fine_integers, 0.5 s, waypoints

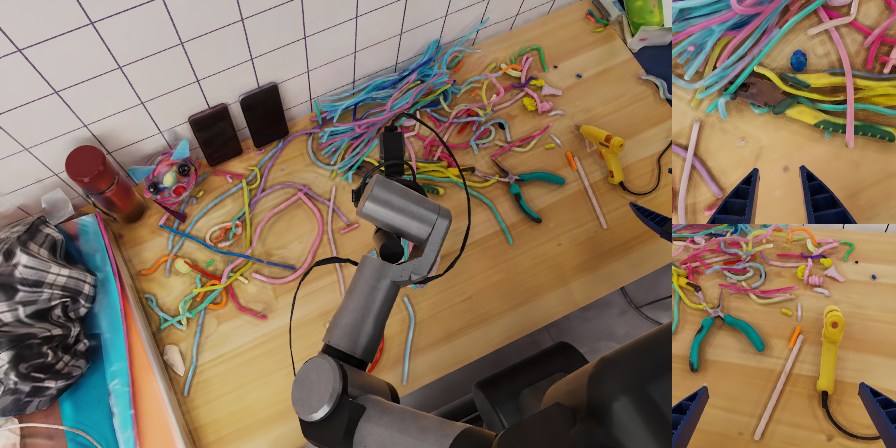R 240 -317 144, 79 21 -57, 23 -97 -3, 102. L 464 111 101, 44 -19 -88, -37 -93 1, 27. Camera 161 357 1073, 28 -13 -95, -43 -90 0
23974,-31669,14444,-26542,-2848,-13782,10220,46380,11131,10129,28943,-5484,7309,2682

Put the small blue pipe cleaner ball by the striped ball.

23974,-31669,14444,-26542,-2848,-13782,10220,53016,5050,6499,28820,-5010,8605,2790
